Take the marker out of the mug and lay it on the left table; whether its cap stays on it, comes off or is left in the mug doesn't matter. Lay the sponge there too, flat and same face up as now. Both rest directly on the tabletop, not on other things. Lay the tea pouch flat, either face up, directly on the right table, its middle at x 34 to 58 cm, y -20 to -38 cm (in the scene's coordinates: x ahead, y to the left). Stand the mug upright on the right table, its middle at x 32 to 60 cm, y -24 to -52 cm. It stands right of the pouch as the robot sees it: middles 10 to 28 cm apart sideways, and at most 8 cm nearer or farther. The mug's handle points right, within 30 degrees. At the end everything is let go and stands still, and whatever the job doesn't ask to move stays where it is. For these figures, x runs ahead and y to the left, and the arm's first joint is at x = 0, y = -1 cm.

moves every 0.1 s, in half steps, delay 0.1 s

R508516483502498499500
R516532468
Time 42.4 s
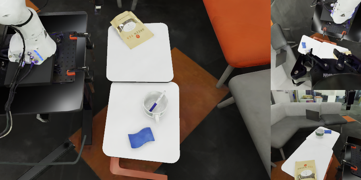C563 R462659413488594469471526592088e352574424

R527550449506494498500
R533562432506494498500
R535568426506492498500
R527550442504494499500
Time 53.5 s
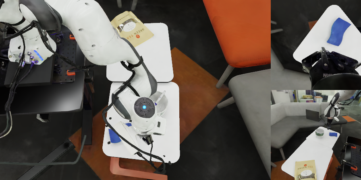C563 R505762327499600501445498584000e447614382

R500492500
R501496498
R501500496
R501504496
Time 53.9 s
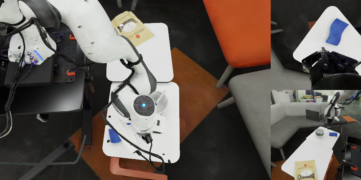C563 R505761328499600501446499584000e446612383

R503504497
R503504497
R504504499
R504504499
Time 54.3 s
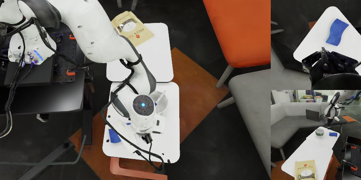C563 R505761327499600500446499584000e446612383

R504504499
R502504499
R502504499
R480500504499500498540
R457494510499502498540
R432490517500504500540
R413478523502506499540
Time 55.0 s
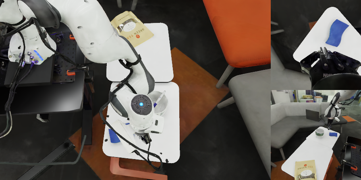C563 R504761327500600499446500584012e446612383

R405468525502506499540
R402462528502506499540
R411484530504506499540
R421508529503504497536
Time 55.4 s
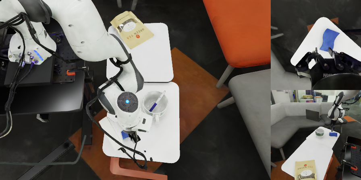C563 R492761329499600499449501586052e443607382

R446538524503500497526
R472560518503500497516
R491564511503498497507
R502564506
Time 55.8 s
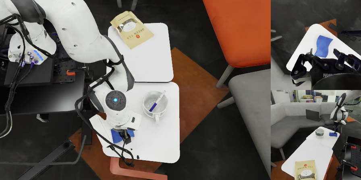C563 R482764332498600499452500588088e440605381

R508554500
R512542492
R514528490
R514516490
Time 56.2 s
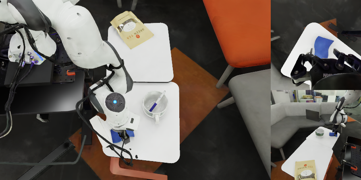C563 R480772334498600499451500587088e442611379

R512510490
R512508492
R510508493
R510508493
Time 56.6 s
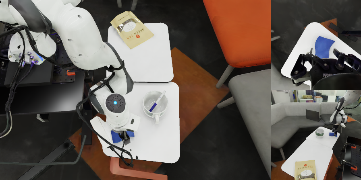C563 R481773333498600499451500587088e442612378

R509508493503500497460
R505508496501500498460
R504504499502500499460
R502502501500500500460
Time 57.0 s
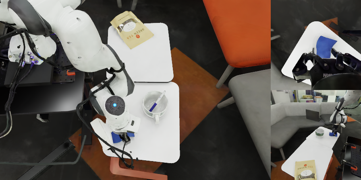C563 R482774332500600500451500587069e442613377

R501500502500500500460
R501498504500500500460
R499500502500500500460
R499500502500500500460
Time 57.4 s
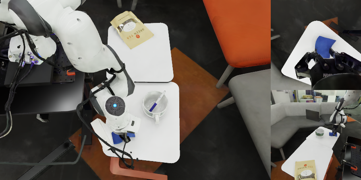C563 R482774332500600500451500587056e442613377

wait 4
R498482501
R498464501
R498432501
R497400503
R491408507
R485428513
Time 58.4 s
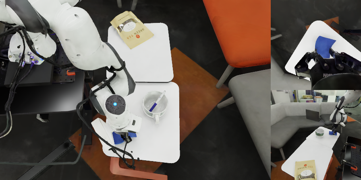C563 R484770331502600499451502587056e441611377

R479454514502500506490
R477474515502500506490
R482484509
R489488505
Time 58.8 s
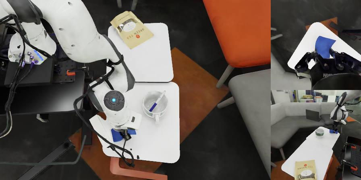C563 R483762332501600500451501587056e438604380

R496492501
R501496498
R503500497
R503502497
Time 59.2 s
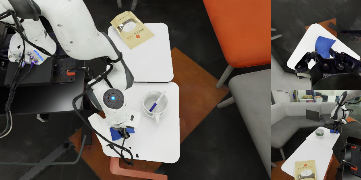C563 R482761333500600500450500587056e438602381

R503504497
R503504497
R503504497
R503504497
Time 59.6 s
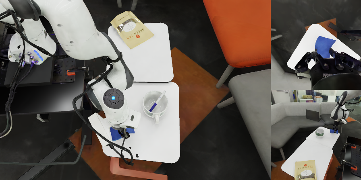C563 R482761333500600500451500587056e438602381

R503504497
R503504497
R503504497
R503474497
R503444497
R501402518
R499366540
R494378573
R486402598
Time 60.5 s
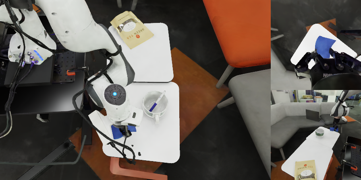C563 R484750333500600499451501587056e435596385

R480430612
R476458590
R477474588
R480484585
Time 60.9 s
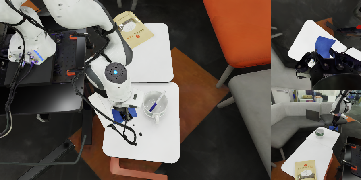C563 R484741347500600500451499587056e430586394

R483488592
R488488576
R490488580
R493486583
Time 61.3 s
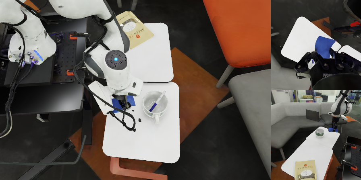C563 R483741359498600501451498587056e429583400

R491488592
R493488577
R494486581
R495486583
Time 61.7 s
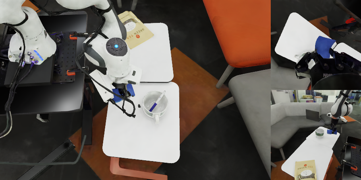C563 R482741371498600501451498587056e429581405

R495486591
R495486578
R494488581
R495488585
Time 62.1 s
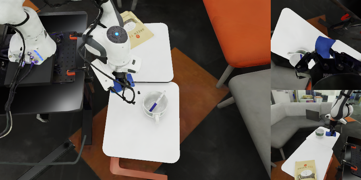C563 R482740383497600501451498587056e429580410

R495488593
R497488578
R496486580
R496486582
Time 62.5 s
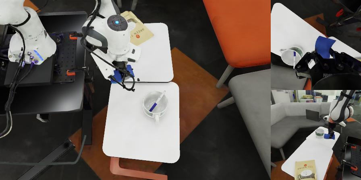C563 R481741395497600500451498587056e428579414

R495488591
R497488578
R497500578
R497512578
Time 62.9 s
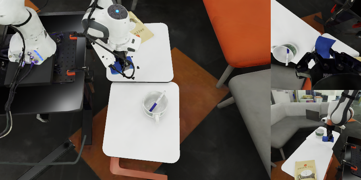C563 R481740408497600500451499587056e428578420

R496524582
R498524565
R498550544
R501572525
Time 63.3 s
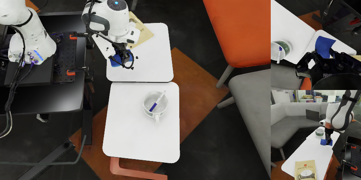C563 R481742418498600500451499587056e429578424

R502594514
R505586509
R510586505
R516580504
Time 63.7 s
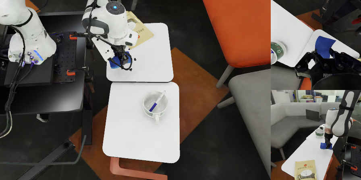C563 R479751422498600499450500587056e438584425

R517572501
R515566502
R515550502
R513542502
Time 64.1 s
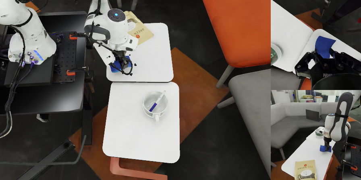C563 R479761422498600499450500587056e447593424

R514536504
R514532504
R512530505
R511528503
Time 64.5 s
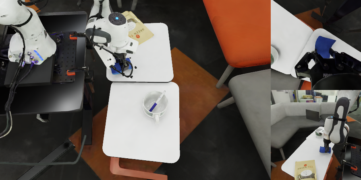C563 R479766422498600499450500587056e450597424

R511524503
R511522503
R511522503
R509518504
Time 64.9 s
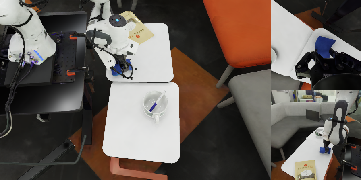C563 R479768422498600499450500587056e452600424

R509514504
R509510504
R509506504
R509506504503502495519
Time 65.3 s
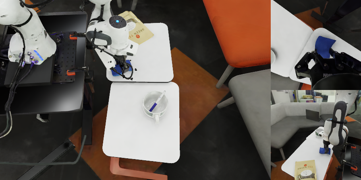C563 R479769421498600499450500587056e453601424

R507506502503500497519
R504504501501500498519
R502504499499500498513
hold
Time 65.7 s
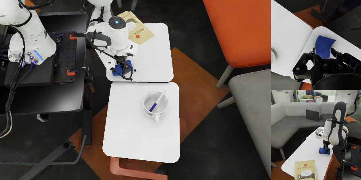C563 R481770422500600500452500588073e454602422

hold
hold
hold
hold
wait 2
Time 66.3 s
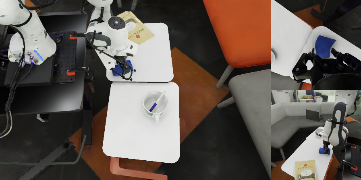C563 R481770422500600500451500587075e454602422

hold
R499498496
R501498496
R501498496
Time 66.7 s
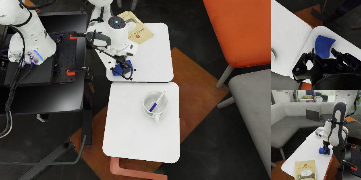C563 R481770423500600500451500587075e454602423

R501498496
hold
hold
hold
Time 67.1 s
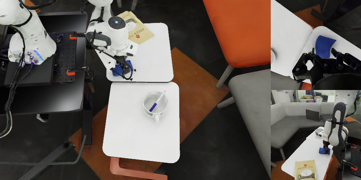C563 R481770422500600499451501587075e453601423

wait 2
R500470500
R500442500
R507400488
R508366477
R517348458501500504465
R522340446502500506465
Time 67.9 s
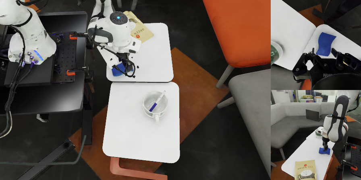C563 R485760420502600499451502587074e447594423

R526370437504500505467
R526402432503498503478
R529434425501498504488
R517466443
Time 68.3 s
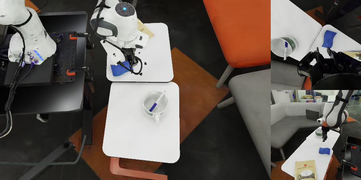C563 R492742411502600500452501588040e434581421

R527484440
R536496438502498506500
R548500426
R538506437
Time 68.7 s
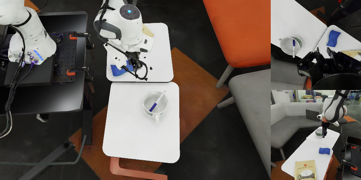C563 R497738402502600500452501588039e432580418

R542512436
R546514435500498506500
R551514431
R543514440
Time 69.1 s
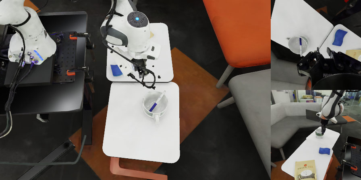C563 R504737393502600500452501588039e434582414

R537516441
R530516446
R526516451
R523514456
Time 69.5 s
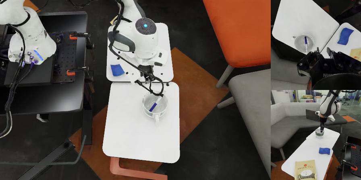C563 R510737387502600500452501588039e437585411

R518514462
R513512467
R510512470
R508512471
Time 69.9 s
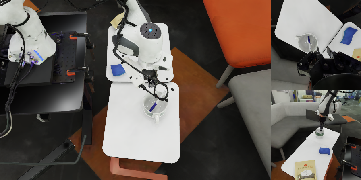C563 R514737382502600500452501588039e439587410

R506512471
R506512471
R504512476
R500512479
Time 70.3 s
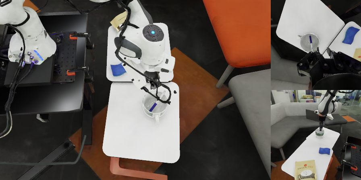C563 R516737380502600500452501588039e440588409

R496512485
R494512487
R492510488
R494510487
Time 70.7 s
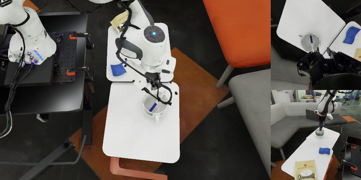C563 R516738379502600500452501588039e440589408

R495508489
R498506494
R500504500
R501502504
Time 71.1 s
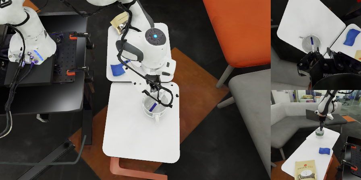C563 R515739377499600499451500587039e441589407

R502500506
R501498504
hold
hold
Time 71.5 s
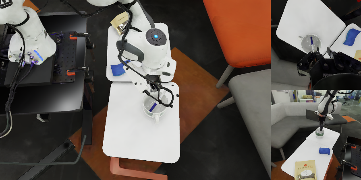C563 R515739378499600500451500587039e441590407

hold
hold
R500520500
R500540500
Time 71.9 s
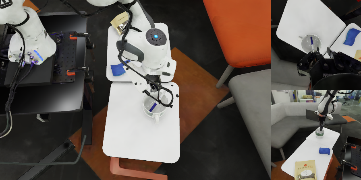C563 R515739377499600500451500587039e441590407

R500568500
R506588498
R511592495
R513586494
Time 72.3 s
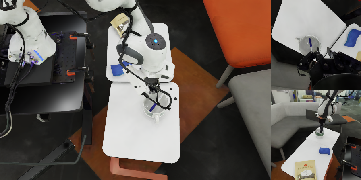C563 R514745378497600501452498587039e444593406

R515568494498500494500
R515550494498500494500
R515534494498500494500
R515524494498500494500
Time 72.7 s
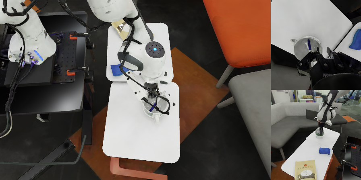C563 R514756378497600501452498588039e449600403

R513516494498500494500
R511512495498500494500
R509508495498500494500
R509506495498500494500
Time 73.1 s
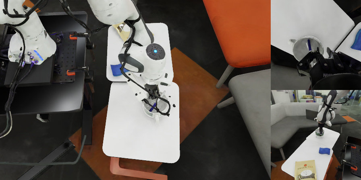C563 R514758378497600501452498588039e450602403

R507506496
R504504499
R502502499499500498460
R501500502499500498460
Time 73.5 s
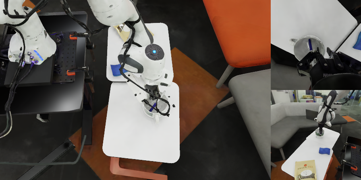C563 R515759377499600500452499588039e451603402

R501498502500500500463
R499498502500500500474
R499498502500500500484
R498498501500500500493
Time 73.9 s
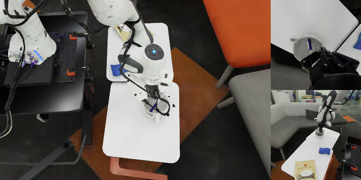C563 R516759377500600500452500588007e451603402

R498498501500498500493
R496498501500498500493
hold
hold
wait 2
